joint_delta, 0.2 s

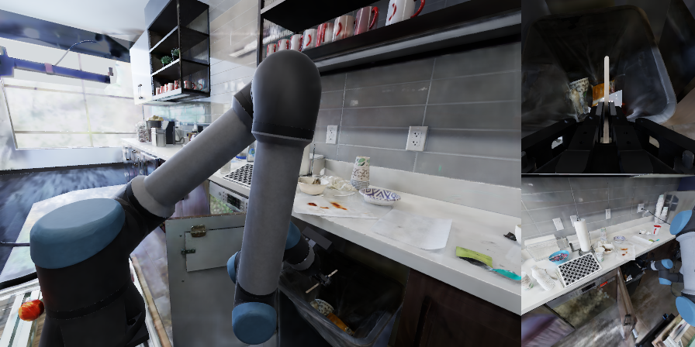R joints -217 -40 136 -222 -67 -22, 535 -111 -158, 66 0 -75, -9 -99 -8, 5. Camera 18 -424 294, 63 75 -22, 77 -64 3

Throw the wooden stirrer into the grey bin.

R627627373461427608495
